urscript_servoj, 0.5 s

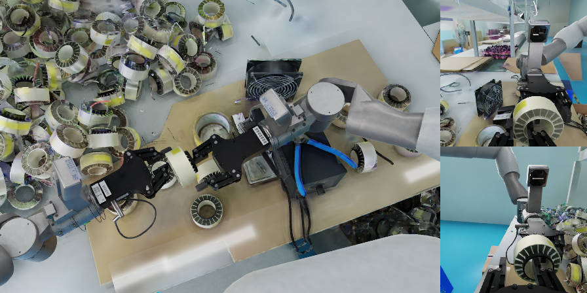R joints 50 52 -81 -96 61 -21 53, 308 24 203, -20 98 0, 98 20 1, 37. L joints 84 121 -36 -108 -73 -47 -24, 351 58 204, 20 -98 0, -98 -20 1, 17. Camera 107 50 832, 35 -12 -93, -33 -95 0
servoj([0.8787, 0.8993, -1.4113, -1.6744, 1.0603, -0.3689, 0.9181]) # right
rq_move(120) # right
servoj([1.4669, 2.1041, -0.6224, -1.8773, -1.2813, -0.8245, -0.4195]) # left
rq_move(193) # left

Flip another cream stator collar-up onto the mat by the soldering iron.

servoj([0.8787, 0.8966, -1.4126, -1.6747, 1.0653, -0.3628, 0.9170]) # right
rq_move(255) # right
servoj([1.4669, 2.1039, -0.6224, -1.8776, -1.2815, -0.8245, -0.4203]) # left
rq_move(255) # left
